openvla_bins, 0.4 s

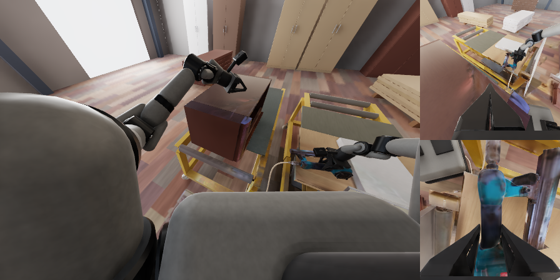R 599 137 625, -13 65 75, 21 -72 66, 38. L 155 -231 531, 88 20 42, 17 70 -69, 0. Base. Camera 667, -2 -69 -72

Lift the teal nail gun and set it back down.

129 142 142 128 128 128 0 128 128 128 128 128 128 0 128 128 128
